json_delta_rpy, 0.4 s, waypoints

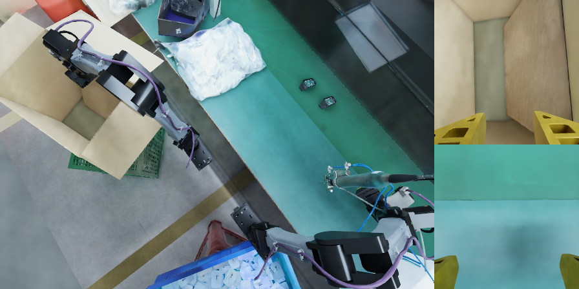R 415 -368 67, 48 1 -88, 0 -100 -1, 74. L -180 637 135, -31 43 -85, 92 34 -17, 32. Camera -19 10 857, 12 16 -98, 80 -59 0

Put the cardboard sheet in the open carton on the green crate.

{"right": {"position": {"x": 0.1, "y": 0.0, "z": 0.2}, "rotation": {"roll": 0.0, "pitch": -0.1, "yaw": 0.0}}, "left": {"position": {"x": 10.5, "y": -22.1, "z": 33.9}, "rotation": {"roll": -2.1, "pitch": -0.3, "yaw": 1.0}}}
